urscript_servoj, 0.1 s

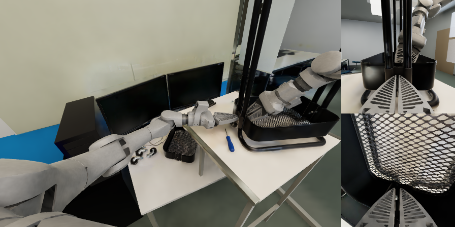R joints 68 -44 -151 -74 -128 -25 -43, 642 -178 101, 21 54 -81, -90 -21 -37, 10. L joints 7 23 55 -54 -45 -13 -53, 638 -131 105, 22 -97 -7, -98 -22 0, 3. Base. Head 13 36. Camera 46 35 547, 79 22 -58, 20 -98 -9
servoj([1.1856, -0.7647, -2.6354, -1.2857, -2.2287, -0.4364, -0.7486]) # right
rq_move(233) # right
servoj([0.1136, 0.4008, 0.9646, -0.9367, -0.7907, -0.2320, -0.9294]) # left
rq_move(249) # left
set_base([0.000, 0.000, 0.0000])
set_head([0.2221, 0.6326])

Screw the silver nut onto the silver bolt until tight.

servoj([1.2500, -0.8442, -2.6969, -1.4318, -2.3611, -0.4396, -0.5489]) # right
rq_move(232) # right
rq_move(248) # left
set_base([0.000, 0.000, 0.0001])
set_head([0.2239, 0.6336])
